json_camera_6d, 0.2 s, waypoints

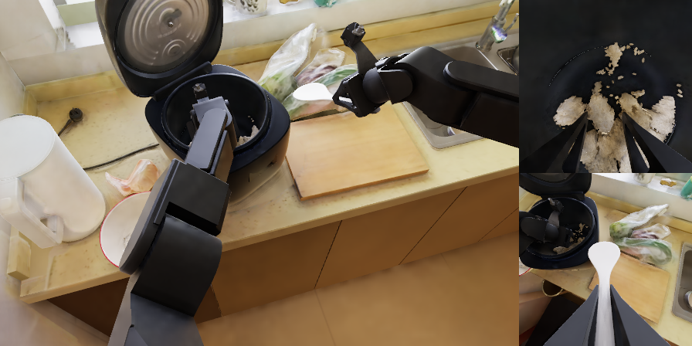R 152 -141 692, -44 2 90, 77 -51 39, 16. L -105 -73 879, -8 22 97, 94 -31 15, 50. Camera 773, 0 -56 -83
{"right": {"position": [0.152, -0.141, 0.692], "rotation": [-0.467, -0.858, -0.213, 0.767, -0.513, 0.386], "gripper": 0.016}, "left": {"position": [-0.105, -0.073, 0.879], "rotation": [-0.338, -0.923, 0.183, 0.938, -0.314, 0.146], "gripper": 0.050}}

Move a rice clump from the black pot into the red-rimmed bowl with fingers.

{"right": {"position": [0.152, -0.141, 0.692], "rotation": [-0.468, -0.858, -0.213, 0.766, -0.513, 0.386], "gripper": 0.000}, "left": {"position": [-0.111, -0.077, 0.882], "rotation": [-0.245, -0.955, 0.164, 0.966, -0.226, 0.128], "gripper": 0.049}}
